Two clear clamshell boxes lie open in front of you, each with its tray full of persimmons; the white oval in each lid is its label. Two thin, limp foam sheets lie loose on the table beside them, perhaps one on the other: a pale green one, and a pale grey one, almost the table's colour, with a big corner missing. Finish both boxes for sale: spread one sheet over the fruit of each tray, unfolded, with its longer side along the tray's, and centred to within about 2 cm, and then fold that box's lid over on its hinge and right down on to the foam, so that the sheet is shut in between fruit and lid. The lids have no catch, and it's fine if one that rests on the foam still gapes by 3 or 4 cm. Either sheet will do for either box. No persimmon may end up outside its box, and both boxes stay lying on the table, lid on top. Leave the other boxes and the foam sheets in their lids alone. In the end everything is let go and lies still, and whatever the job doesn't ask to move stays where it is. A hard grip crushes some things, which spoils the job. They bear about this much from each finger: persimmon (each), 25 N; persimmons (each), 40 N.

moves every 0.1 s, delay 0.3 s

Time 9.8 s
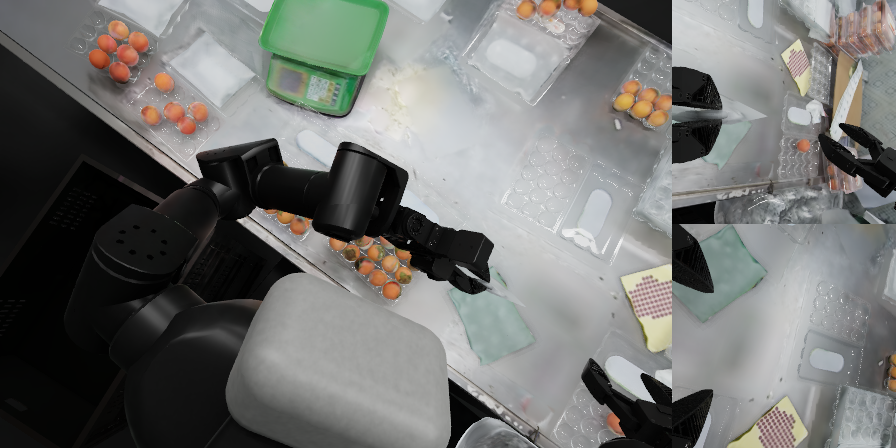C579 R625694225515582556596501473093e561670148 L567687259574558465455503411009e449672301

L499512509497503501493e490493511
L497516514497503502493e487490514
L495517519497504502493e484487517
L493518524496505502493e480484518
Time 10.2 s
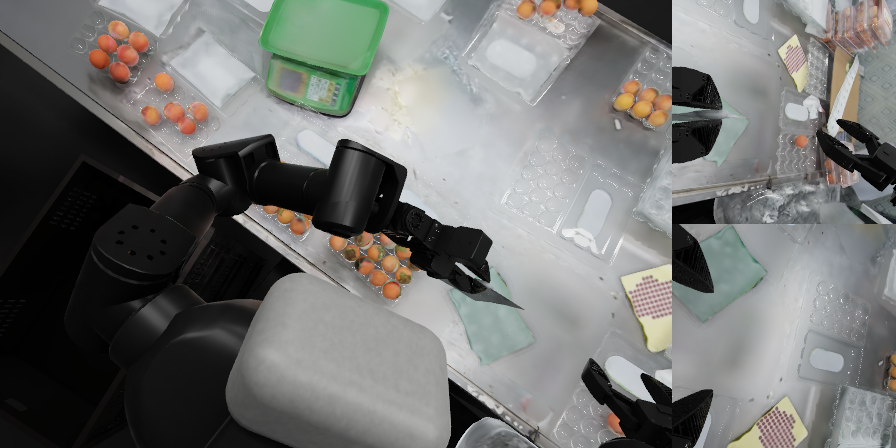C579 R625694225515582556596501473093e561670148 L567688259573556461452502412009e447670303

L489519531496505501493e477482519
L484519538497505501493e474480518
L478519545498506501493e473478518
L472517550499506500493e471476516
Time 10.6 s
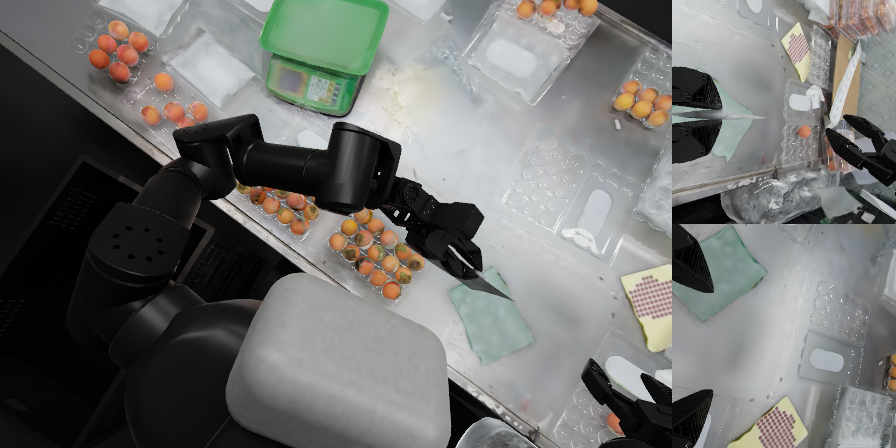C579 R625694225515582556596501473093e561670148 L565692265569554452445496417009e440665310

L465516555500505501493e469474515
L458513558501505501493e469473512
L452510560502506500493e469473509
L445508559503506501493e469473507
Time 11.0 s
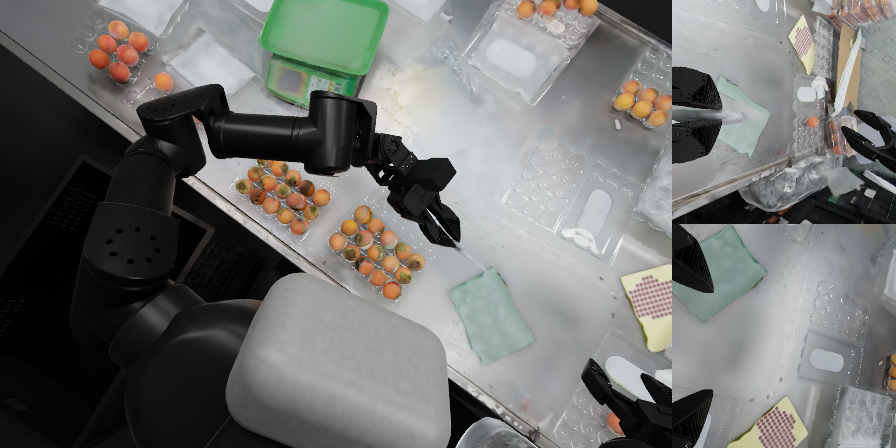C579 R625694225515582556596501473093e561670148 L555697282564551442436494424009e429656316

L440506557504505502493e470473504
L437503554505505502493e471474501
L435502549506506502493e473477499
L437501544506505502493e476479498
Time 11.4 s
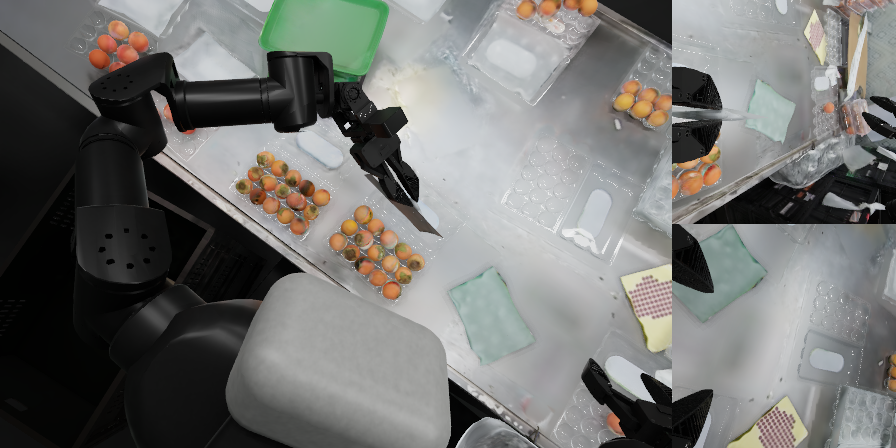C579 R625694225515582556596501473093e561670148 L534699303557552436427496432009e416645320

L441500538505504503493e479481497
L446499531504503503493e482484496
L455499524504502502493e485488496
L466500518503502502493e489491497
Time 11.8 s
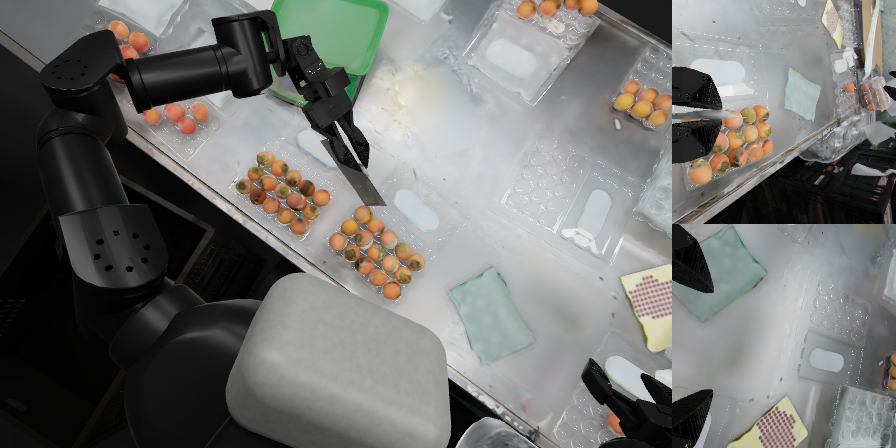C579 R625694225515582556596501473093e561670148 L508698320549558435420500440009e406636320

L480500511e495495498
L492501506e498498499
L497501503
L499501503
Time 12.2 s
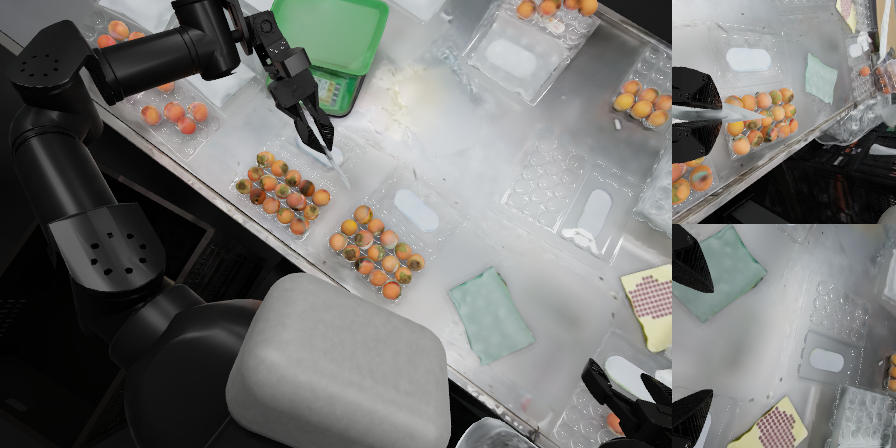C579 R625694225515582556596501473093e561670148 L492697328544562435417500444009e400631319

L499501503
L499501502
hold
hold
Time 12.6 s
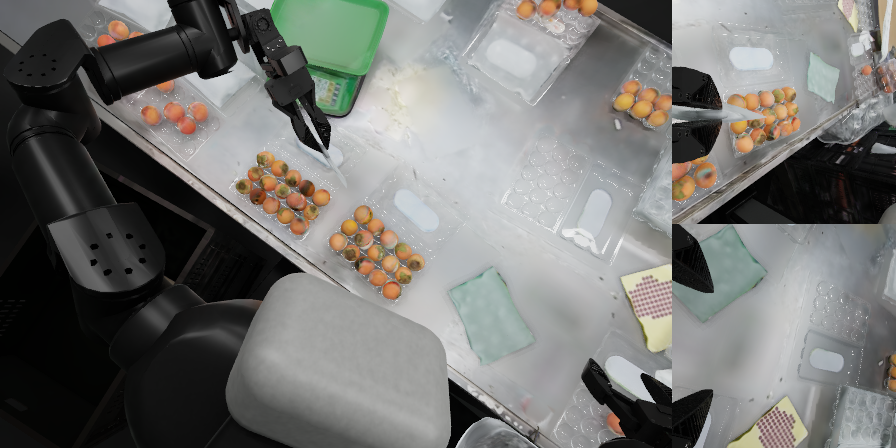C579 R625694225515582556596501473093e561670148 L491697329544563436417500444009e400630319

hold
hold
hold
hold
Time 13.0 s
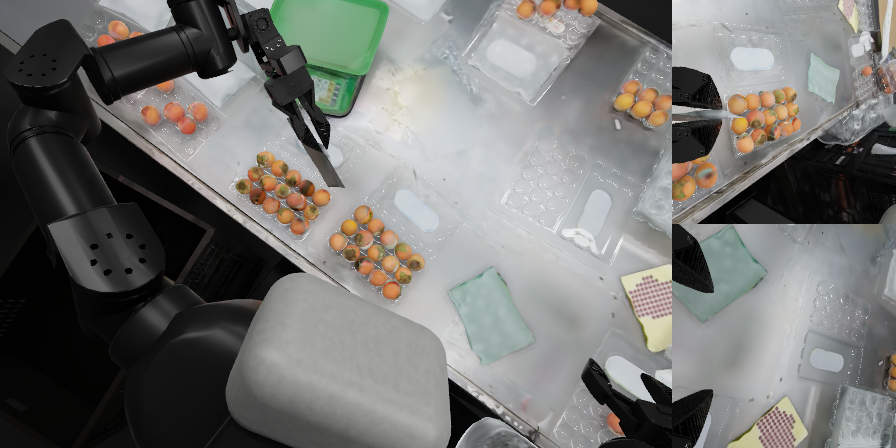C579 R625694225515582556596501473093e561670148 L491697329544563436417500444009e400631319

hold
hold
hold
hold
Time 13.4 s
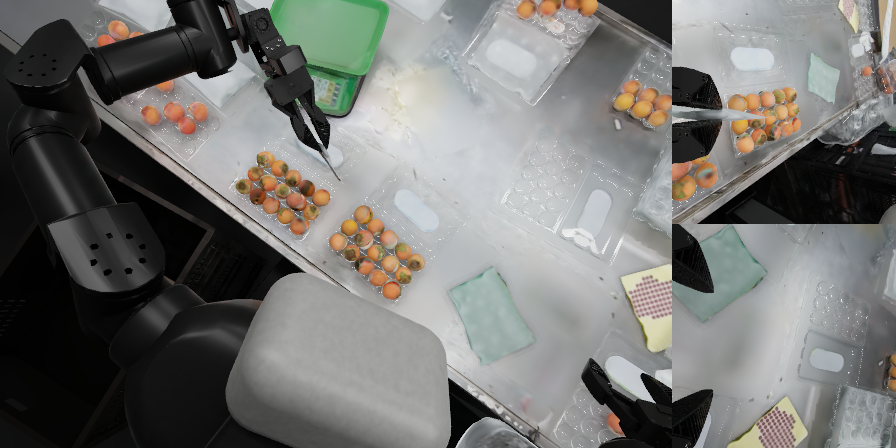C579 R625694225515582556596501473093e561670148 L490697329544563436417500444008e400631319

hold
hold
hold
hold
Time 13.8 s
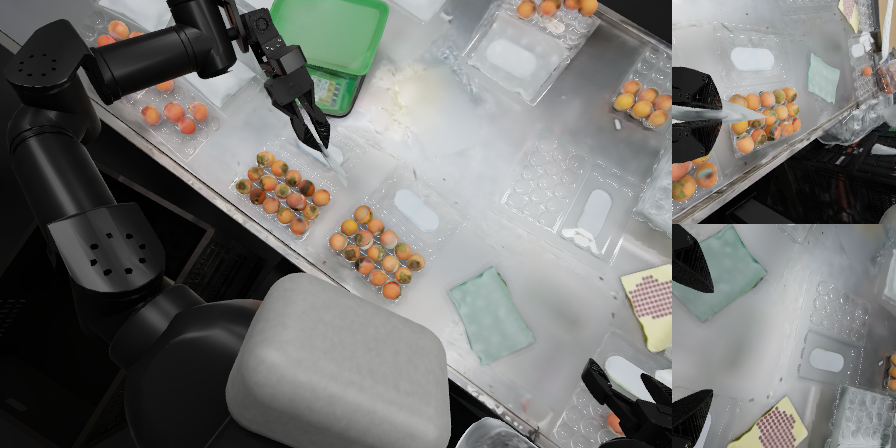C579 R625694225515582556596501473093e561670148 L491697329544563436417500444008e400631319

hold
hold
hold
hold
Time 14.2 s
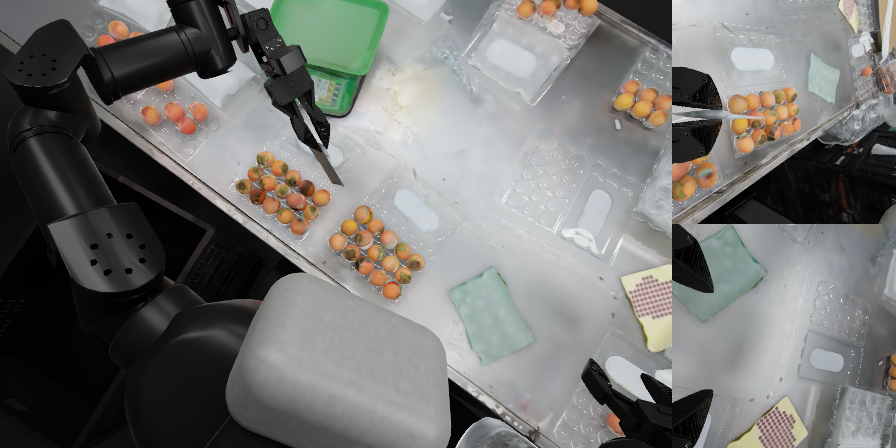C579 R625694225515582556596501473093e561670148 L491697329544563436417500444008e400631319

hold
hold
hold
hold
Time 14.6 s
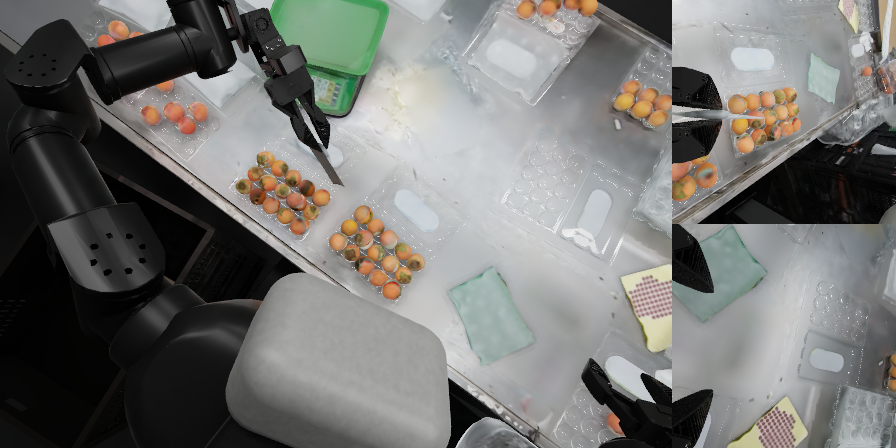C579 R625694225515582556596501473093e561670148 L491697329544563436417500444008e400631319

hold
hold
hold
hold
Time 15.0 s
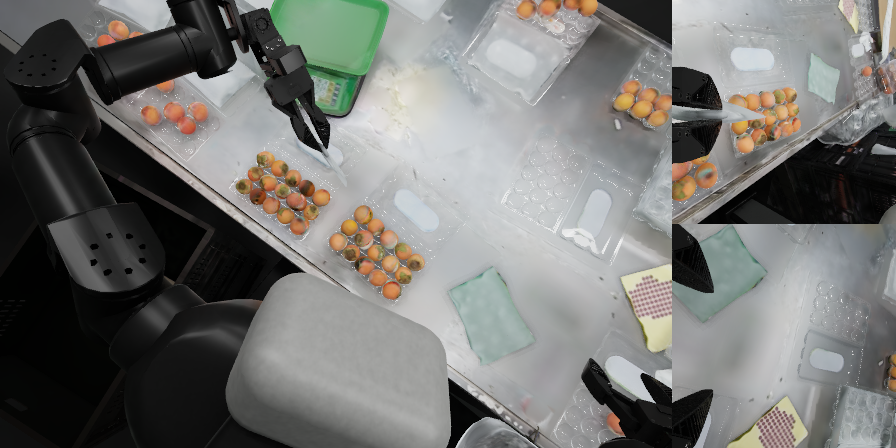C579 R625694225515582556596501473093e561670148 L491697329544563436417500444008e400631319

hold
hold
hold
hold
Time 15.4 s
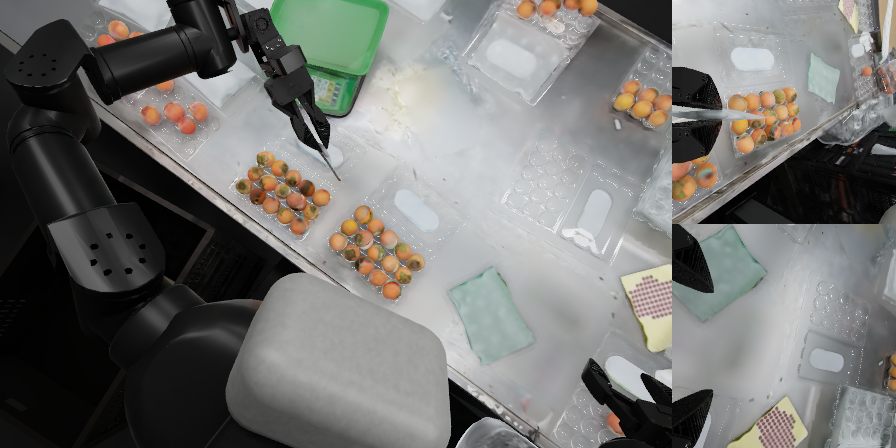C579 R625694225515582556596501473093e561670148 L491697329544563436417500444008e400631319

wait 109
L495508499
L490516497
L479517489
L472511482
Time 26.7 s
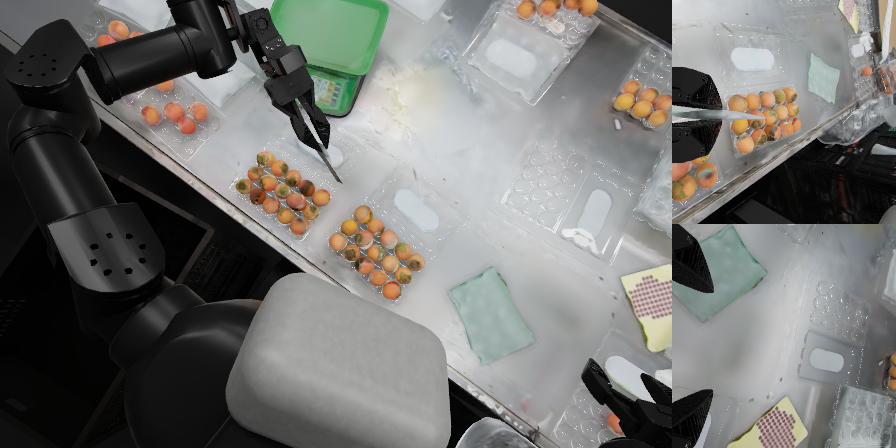C579 R625694225515582556596501473093e561670148 L490698329544563436417501444008e399630318

L473507479
L474509478
L473512477
L473513478
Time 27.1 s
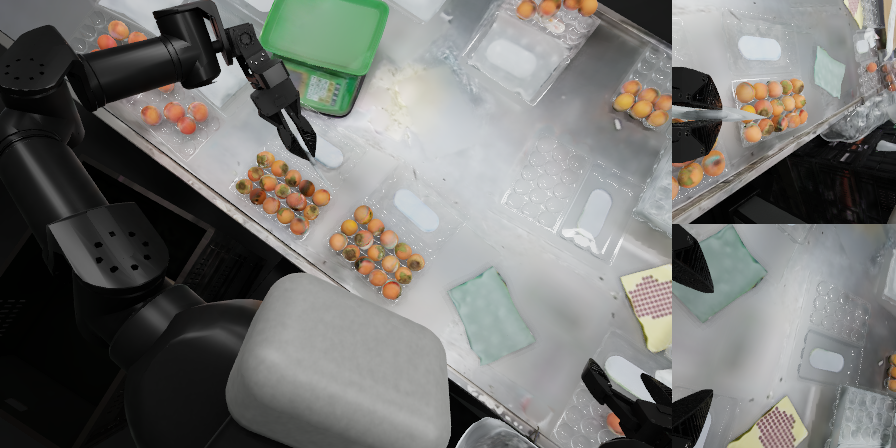C579 R625694225515582556596501473093e561670148 L482703326545563437418501443008e394629315

L475517479
L476521480
L479519482
L482523486
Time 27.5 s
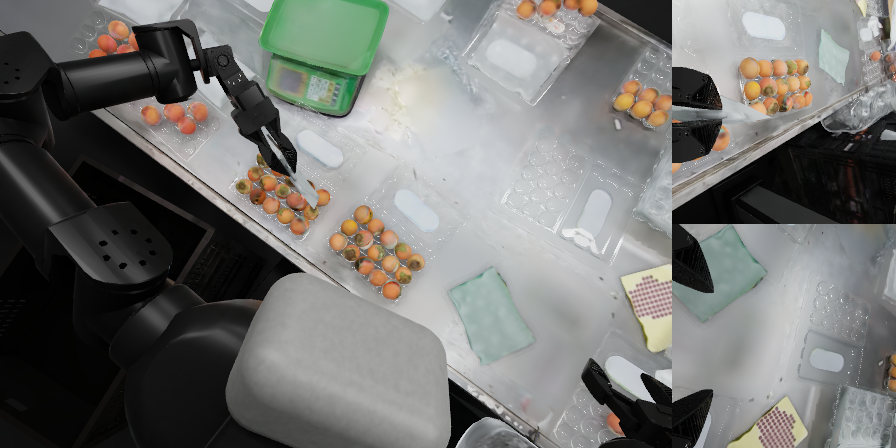C579 R625694225515582556596501473093e561670148 L472707318545563437418501443008e388625312

L483529488
L486526489
L489522491
L492520494
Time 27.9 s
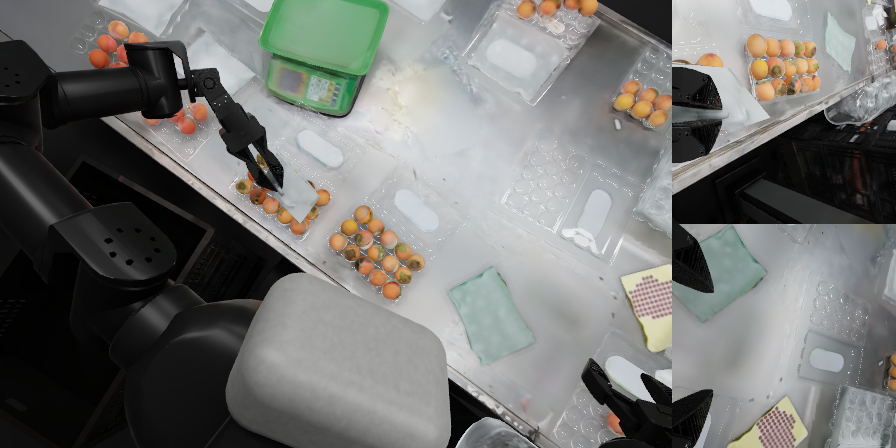C579 R625694225515582556596501473093e561670148 L464716312545563436418501443008e386625310

L492520494
L494516495
L495513496
L496510496
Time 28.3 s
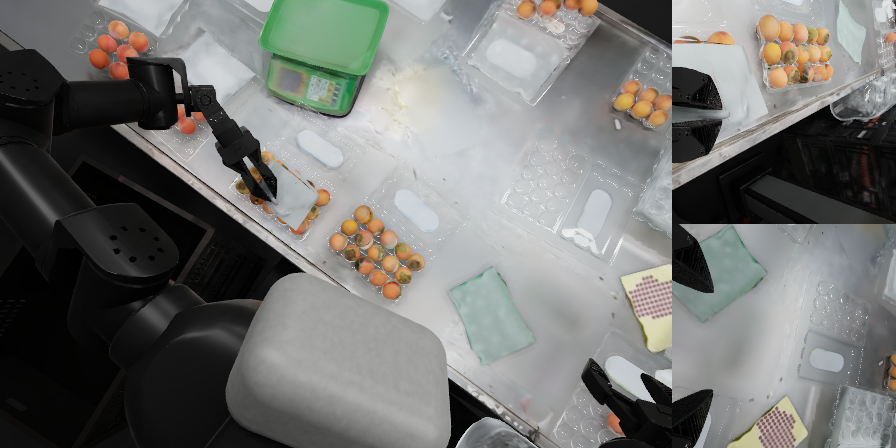C579 R625694225515582556596501473093e561670148 L460725309545563436418501443008e387629310

L497509497
L498507497
L498506498
L498506498
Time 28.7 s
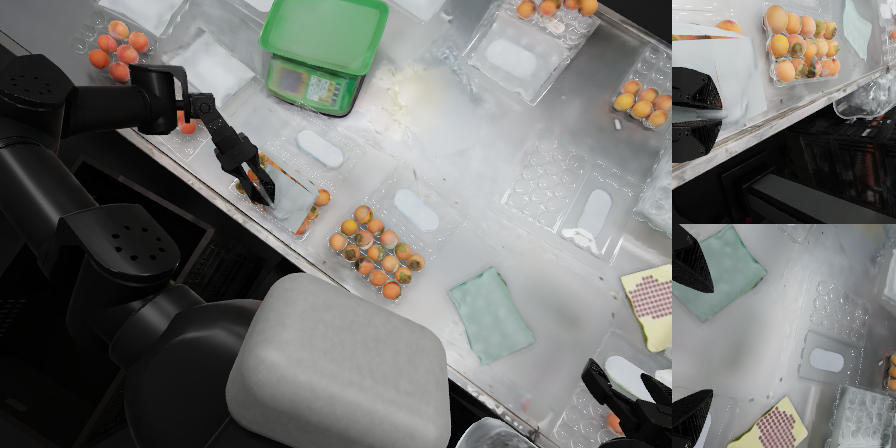C579 R625694225515582556596501473093e561670148 L458729308544563436418501443008e388631310

L498506498
L498506497
L499505498
L499503498
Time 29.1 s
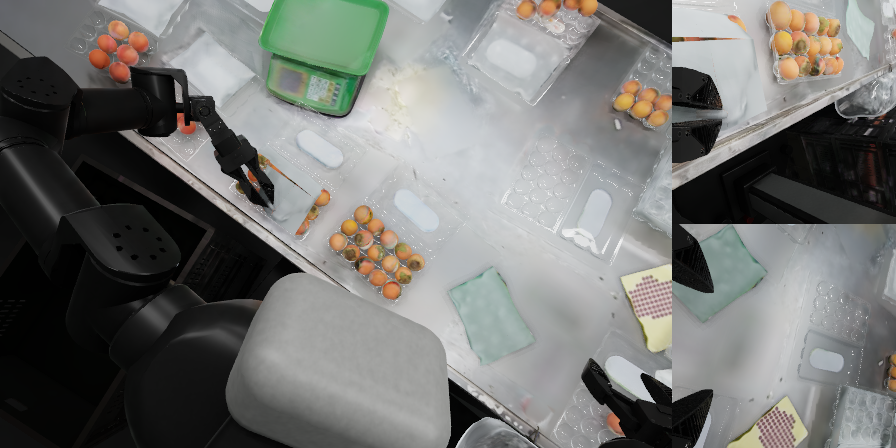C579 R625694225515582556596501473093e561670148 L457731308544563436418501443008e389632310

hold
hold
hold
hold
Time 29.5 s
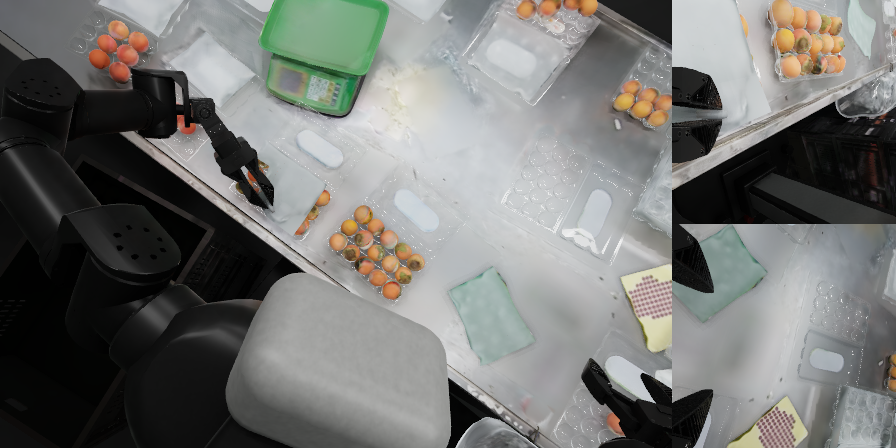C579 R625694225515582556596501473093e561670148 L457732307544563436418500443008e389633310

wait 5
L500504500
L500509500
L500506500500499501515
L500501500500499501515
L501494499500500500540
L502489499500501499533
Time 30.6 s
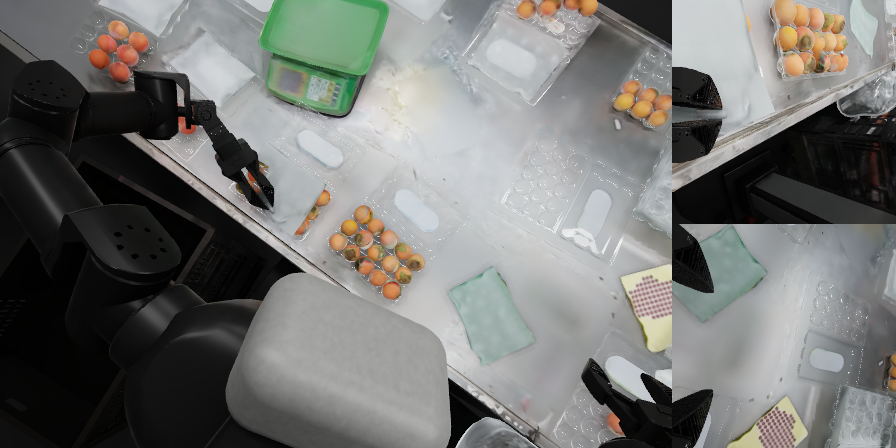C579 R625694225515582556596501473093e561670148 L457735307544563436418500443009e390634311

L502477500500500499540
L502465500500500499540
L502475500500500499540
L503491500500500499526
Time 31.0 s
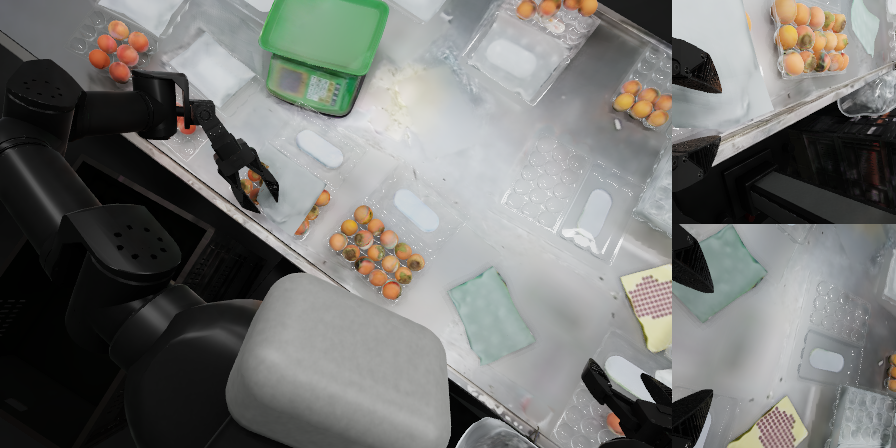C579 R625694225515582556596501473093e561670148 L456733307544563436418500443048e389633310

L502498499500500500513
L502498499
L502498498
L502498499
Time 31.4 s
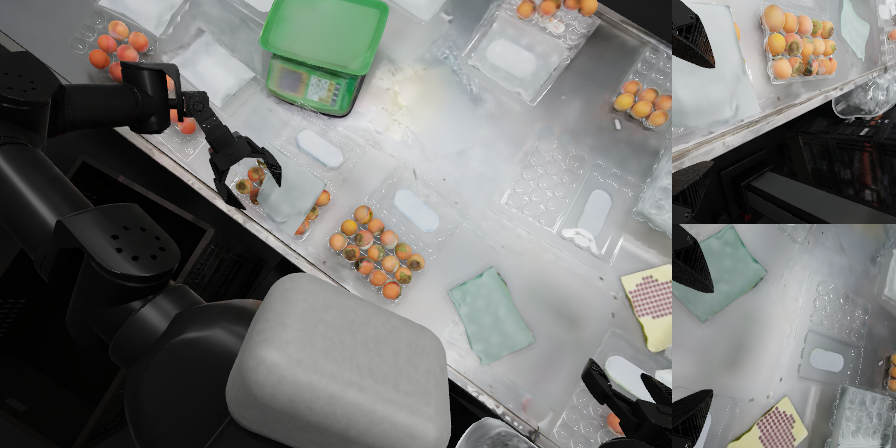C579 R625694225515582556596501473093e561670148 L456726307545563437418500443091e386627309

L501498500
hold
hold
hold
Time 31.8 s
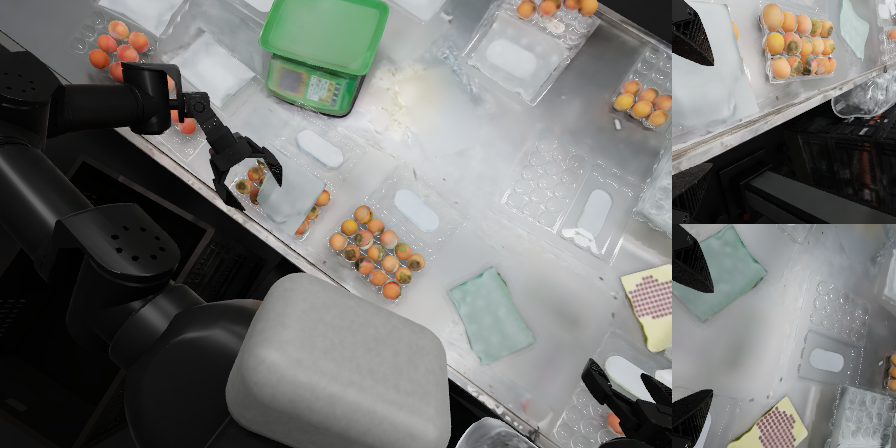C579 R625694225515582556596501473093e560670148 L457725307544563436418500443093e386627309

hold
R499502500e499500500
R497509501499497500500e497502499
R494518501497494500500e493503499
R490527501496492501500e490505498
R485534502496489502500e486506497
R481540503497488502500e483507496
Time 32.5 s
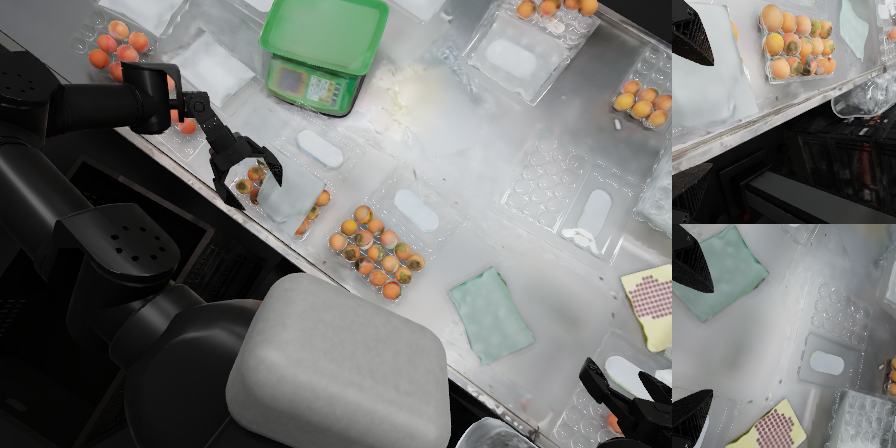C579 R624696225513582555597500476093e559671148 L457725307545563436418500443093e386627309

R477543504498487502500e480507495
R471545506499485502500e479507495
R467546507501485502500e478506495
R463545507503485503500e476506494
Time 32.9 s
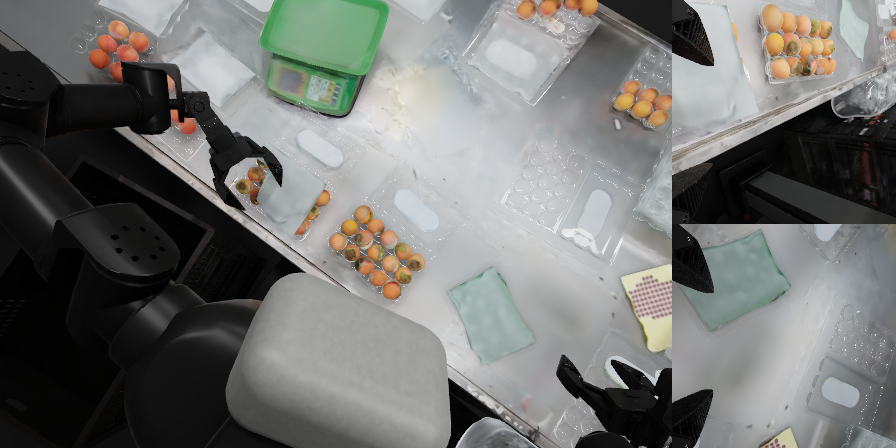C579 R619710227504585553600500493093e554673147 L457725307545563436418500443093e386627309

R460541507504486503500e477505495
R458537508505488503500e477504495
R457532509507489503500e477503495
R458527508508490503500e479502495
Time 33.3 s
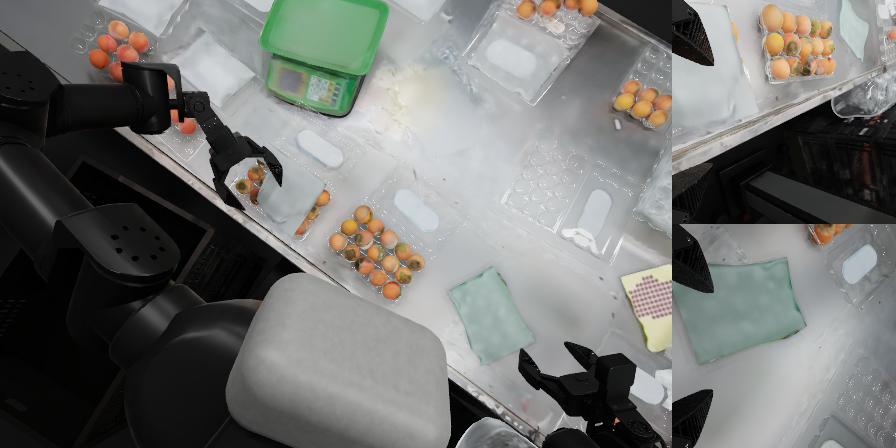C579 R605727231490583555599501516093e545676145 L457725307545563436418500443093e386627309

R461522506507492503500e481501496
R465517505507494503500e483501497
R471512505507495502500e486500497
R479508502505497502500e490500498
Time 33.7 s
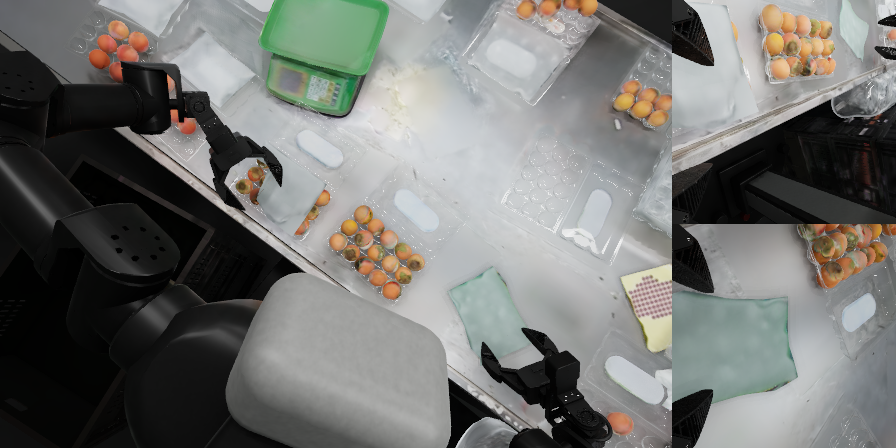C579 R589738235479576561595500532093e536677143 L457725307545563436418500443093e386627309

R487505501502499502500e494500499
R495502500e498500500
R495503499
R496503499
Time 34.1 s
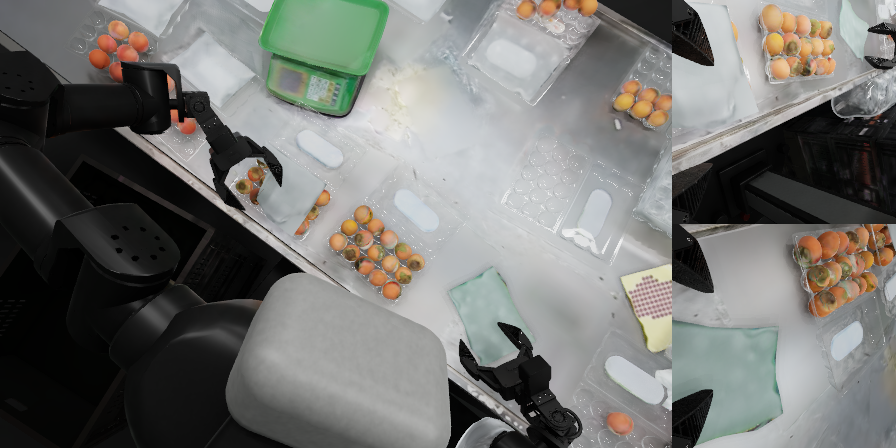C579 R579742237473570566592499539093e531677142 L457725307545563436418500443093e386627309

R496503499
R496503499
R496503498
R497503499
R497503499
R497502499
R498502498
R498502498
R498502499
R498502499
R498502499
R498502499
R498502499
R498505498500500500460
R498507498500500500460
R498508498500500501460
R498510497500500501474
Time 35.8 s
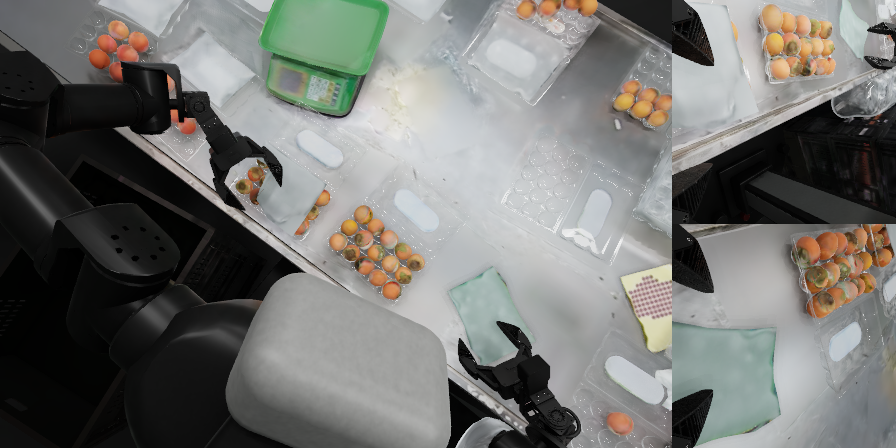C579 R578742238473570567592499539090e531677142 L457725307545563436418500443093e386627309

R499512497500500501488
R499513497500500501495e505498498
R499515497e506498498
R499516496
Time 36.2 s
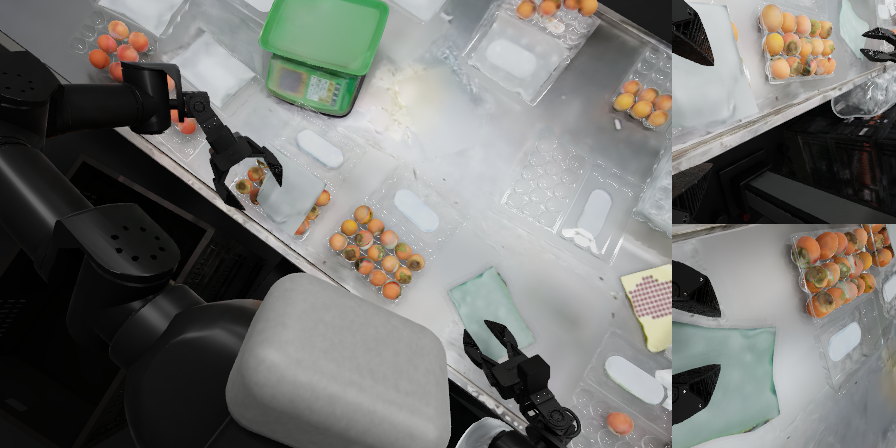C579 R578742238473569567592499539047e531677142 L457725307545563436418500443093e386627309

R499518496
R499518496e507498498
R499520496e507498498
R499522496
R499524496
R499526496e508498499
R499528496e509499499
R499529496
R499528496499500501460
R499527496499500501460e509498499
R499527496499500501467e509498499
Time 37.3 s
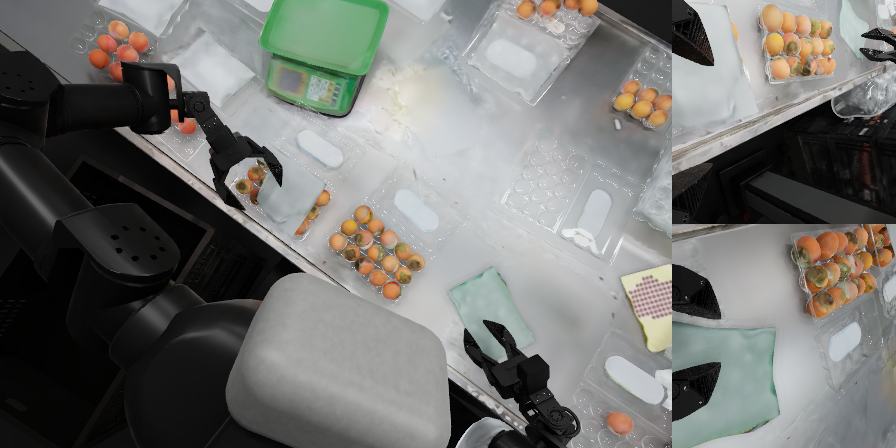C579 R578742238473569567592499539044e531677142 L457725307545563436418500443093e386627309

R499527496499500501486
R499527496
R499527496e509498499
R499527496e509498499
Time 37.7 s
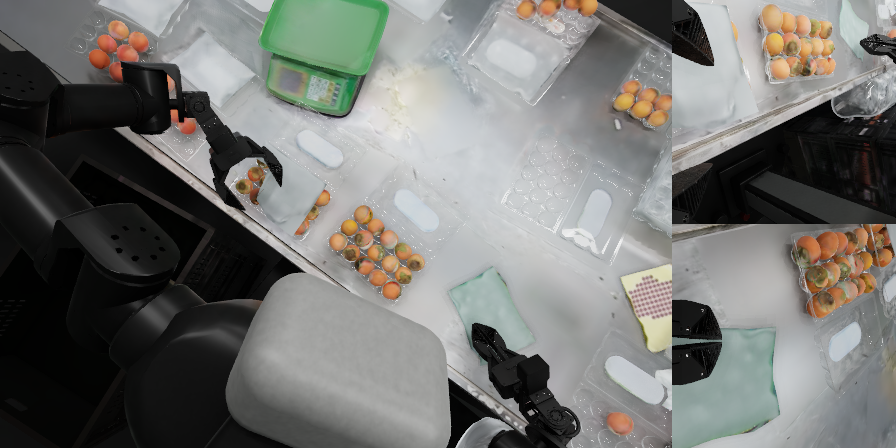C579 R578742238473569567592499539000e531677142 L457725307545563436418500443093e386627309

R499527496
R499527496
R499527496e509498499
R499527496e509498499
R499527496
R499527496
R499527496e509498499
R499527496e509498499
R499527496
R499527496
R499527496e509498499
R499527496e509498499
R500500500500500500500
hold
R500500500
R501499501
R501498502
R501498502
R501498502
R502498502
R502498502
R501498501e511493491
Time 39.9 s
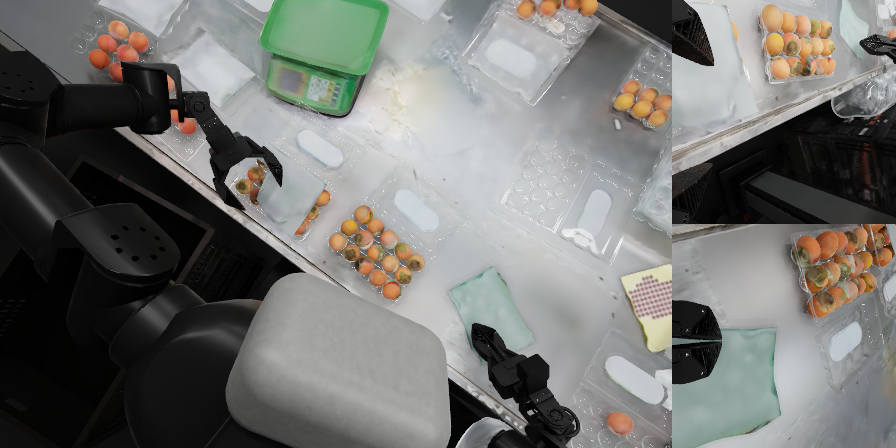C579 R578742238473570566592499539000e531677142 L457725307545563436418500443093e386627309

R501498501e521485483
R500501498e525482481
Re526480482
Re530476481
Re533473482
R499501498e535471483
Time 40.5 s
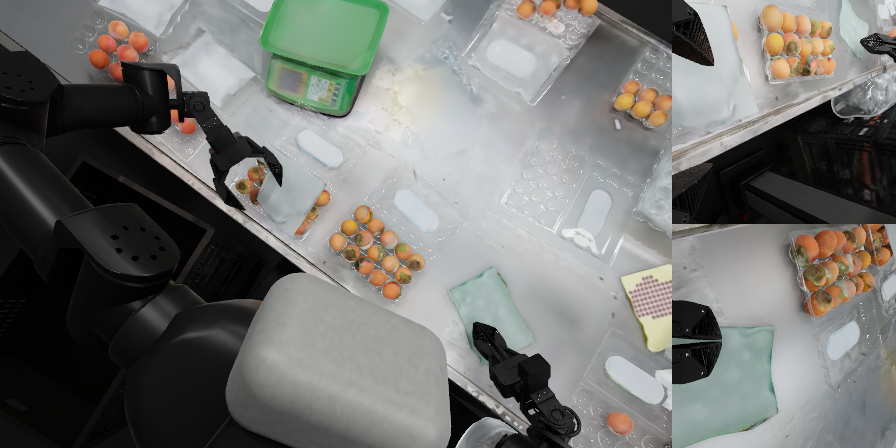C579 R579742239473569567592499539000e537672137 L457725307545563436418500443093e386627309

R499501498e537469486
R499502498e536469489
R499502498
R500502498
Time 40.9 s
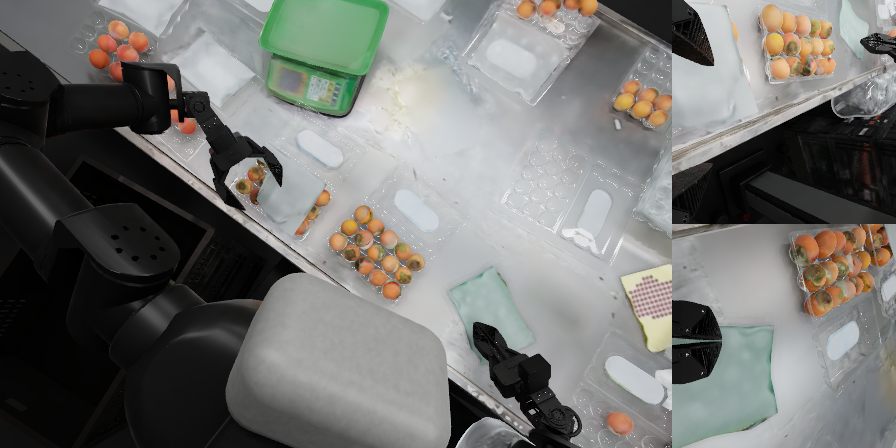C579 R579741239473569567592498539000e546665132 L457725307545563436418500443093e386627309

hold
hold
hold
hold
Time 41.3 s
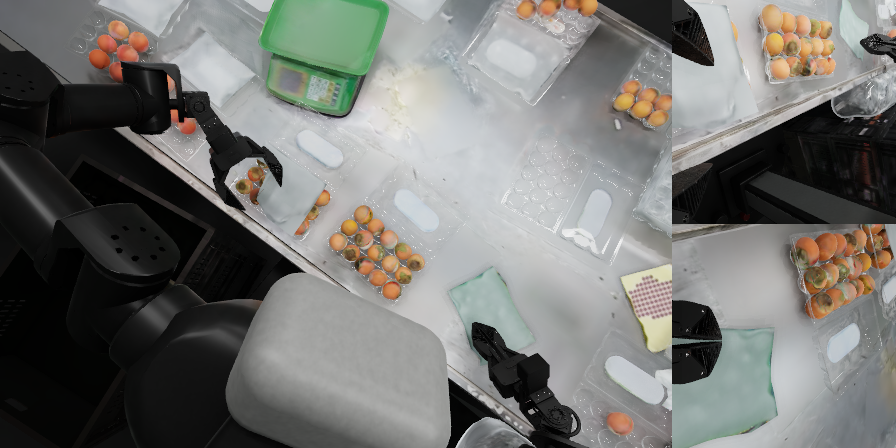C579 R578742239472569567592499539000e552660130 L457725307545563436418500443093e386627309

hold
hold
hold
hold
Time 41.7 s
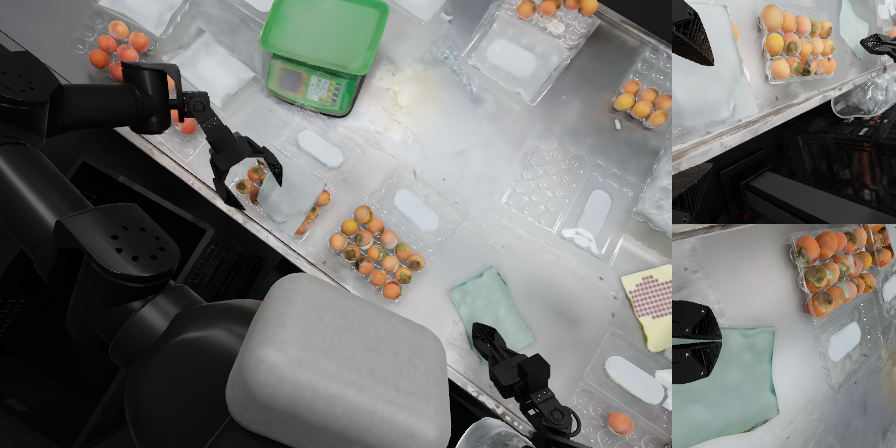C579 R578742238473569567592499539000e554659130 L457725307545563436418500443093e386627309

R500502499500500500540
R499505499500500501540
R499507498499500501536
R500506499500500500518
R500504500500500500507
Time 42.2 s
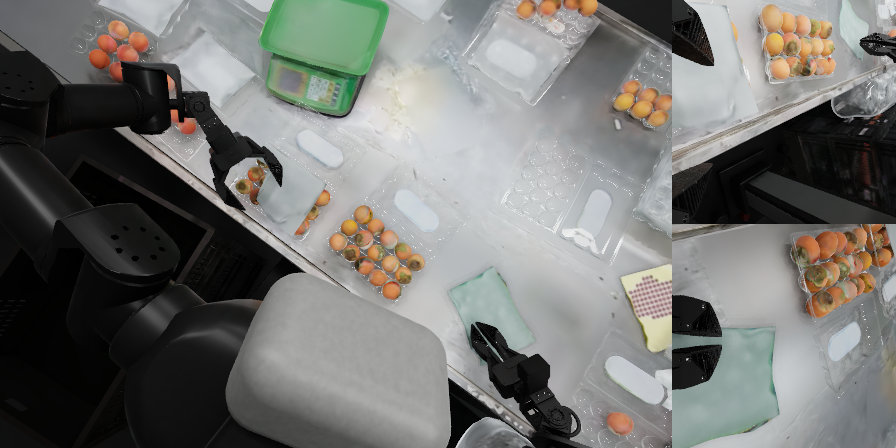C579 R578742238472569567592499539017e554659130 L457725307545563436418500443093e386627309

R500505499
R500504500
R500504500
R500504500
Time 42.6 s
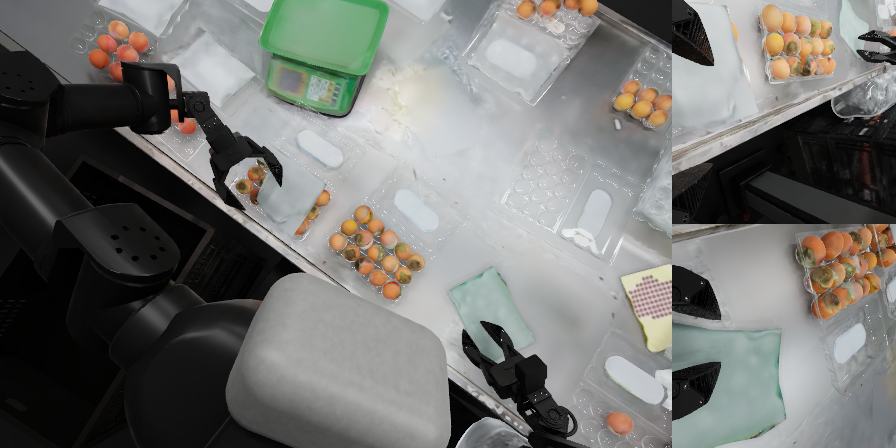C579 R578745237472570566592500539043e554659130 L457725307545563436418500443093e386627309

R500503500
R500503500
R501503501
R501504501
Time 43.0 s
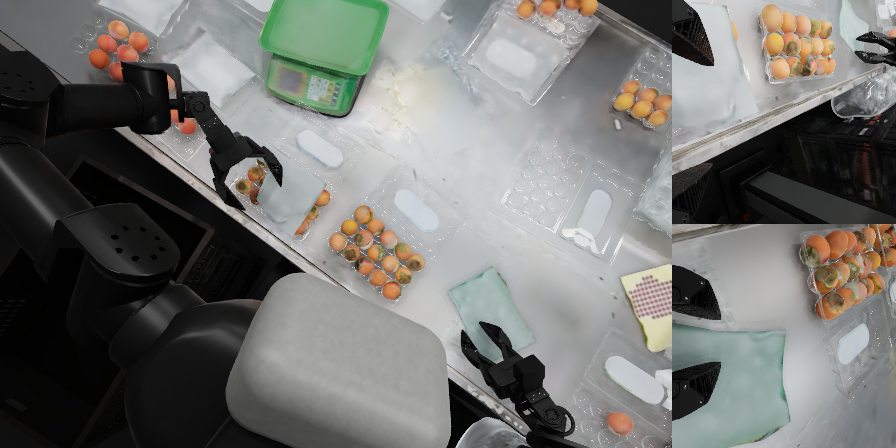C579 R578747237472570566592500539043e554660131 L457725307545563436418500443093e386627309

R501503501
R500504501
R501504502
R501503501
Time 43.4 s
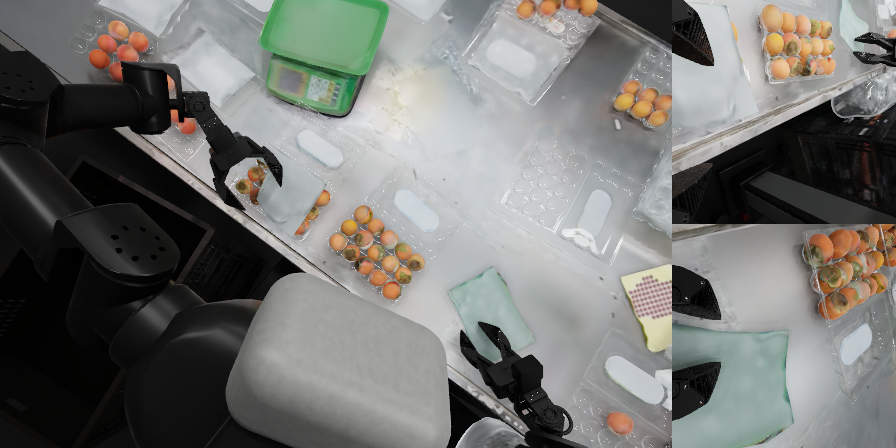C579 R578748237472570566592500539043e554661131 L457725307545563436418500443093e386627309

R501499501501500500460
R500498501500500500460
R500499501500500500467
R501499500500500500486
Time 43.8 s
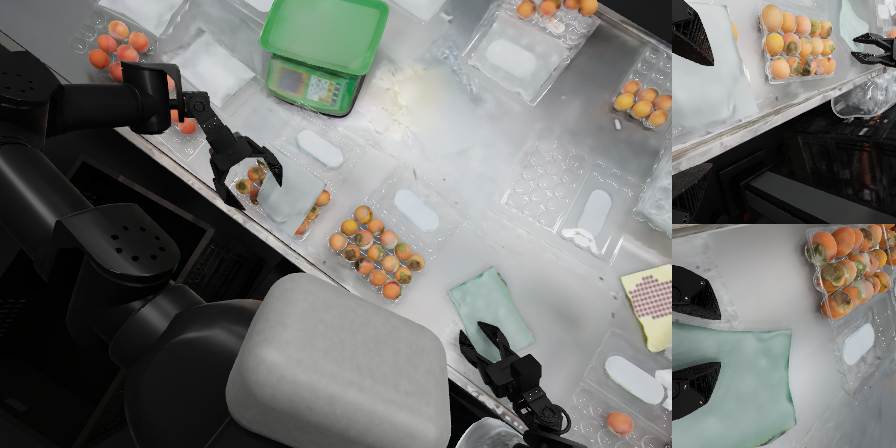C579 R578749237472570566592500539039e554661132 L457725307545563436418500443093e386627309

R501499500500500500492
R501499500500500500492
R501499500500500499492
hold
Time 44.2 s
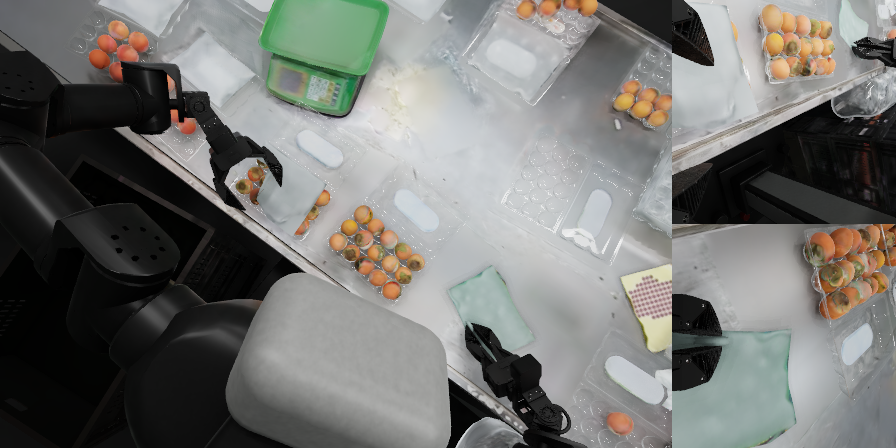C579 R578749237472569566592500539009e554661132 L457725307545563436418500443093e386627309

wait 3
R502495503500500501492e502500501
R506481509500500503492e507498502
R509461517500500506492e513495503
R507443522500498507492e518492505
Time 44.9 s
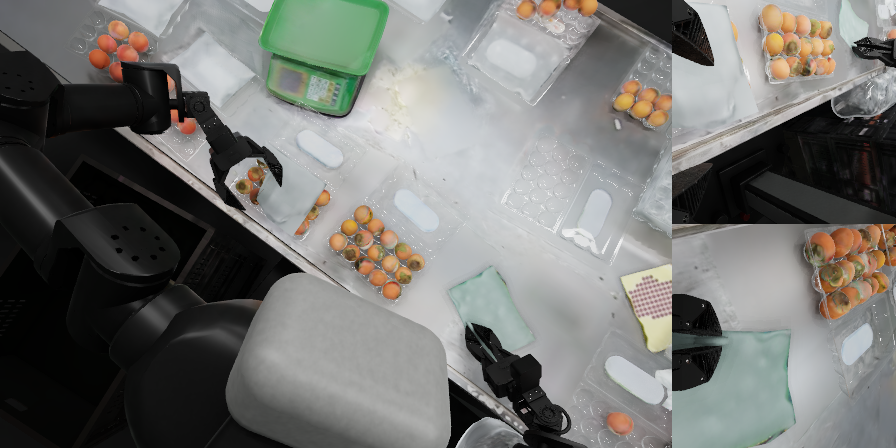C579 R578749237472570566592500539009e554661132 L457725307545563436418500443093e386627309

R499433522499496508492e521490505
R489430517499494509492e521489506
R482435511499492509492e518490505
R482449505499493507492e515491505
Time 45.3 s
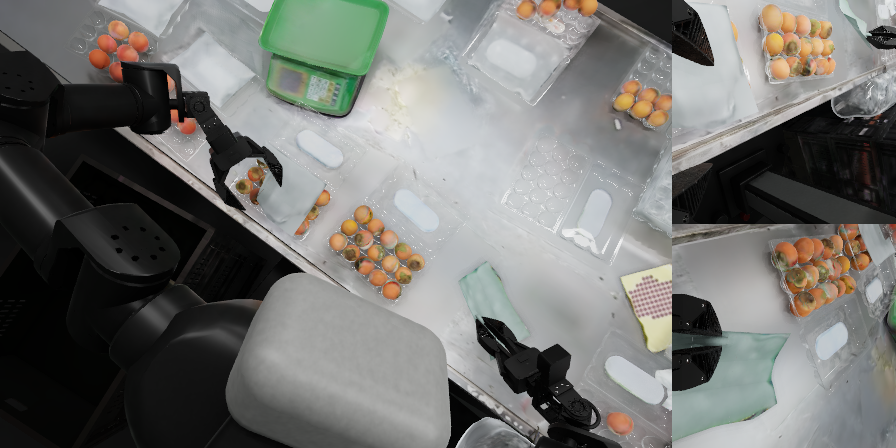C579 R579733242464568564591512540009e559659133 L457725307545563436418500443093e386627309

R488468503500496504492e509494503
R496487501e504498502
R499497501
hold
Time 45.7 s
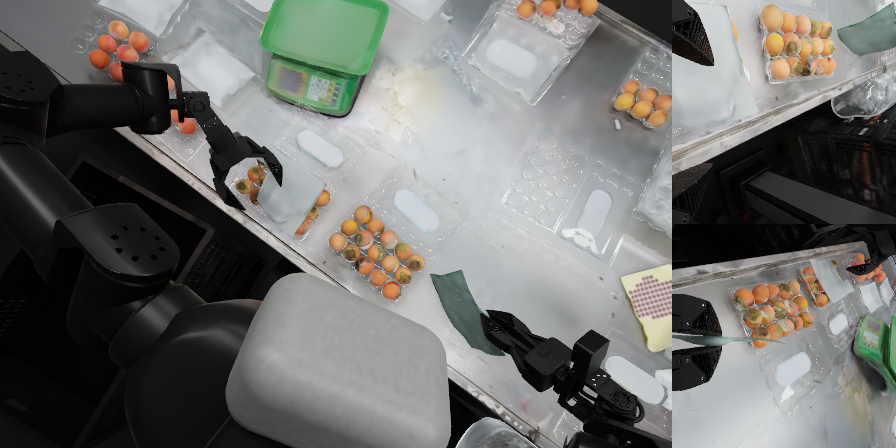C579 R572710246450564558585524547009e566655134 L457725307545563436418500443093e386627309

hold
hold
hold
hold
